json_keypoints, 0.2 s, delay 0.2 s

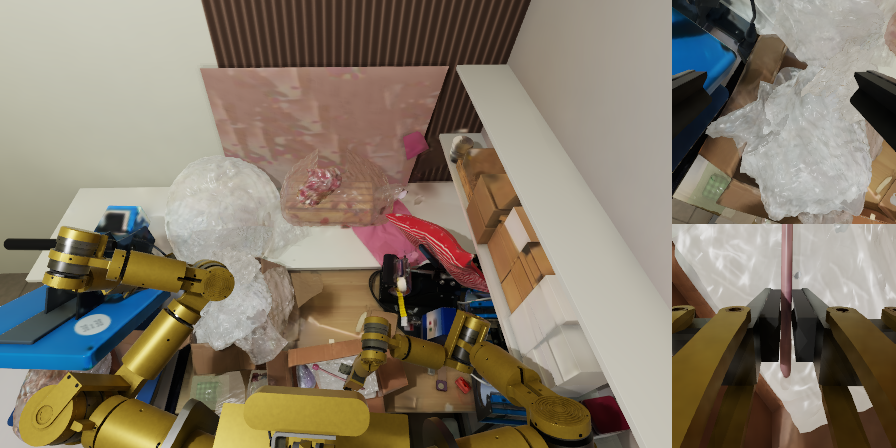R 247 -67 47, 12 13 -98, 94 -33 7, 7. L 398 477 414, 54 3 -84, 53 -79 31, 91. Camera -102 -38 1292, 63 4 -77, 6 -100 1
{"right": {"points": [233.3, -83.3, 165.3, 234.5, -62.8, 46.3, 260.2, -71.8, 48.1]}, "left": {"points": [332.8, 473.3, 514.5, 427.1, 433.1, 431.0, 368.4, 520.7, 396.4]}}

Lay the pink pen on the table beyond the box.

{"right": {"points": [225.7, -87.4, 197.4, 229.4, -65.6, 79.0, 248.8, -70.3, 80.4]}, "left": {"points": [332.9, 473.3, 514.6, 427.2, 433.2, 431.0, 368.3, 520.7, 396.3]}}
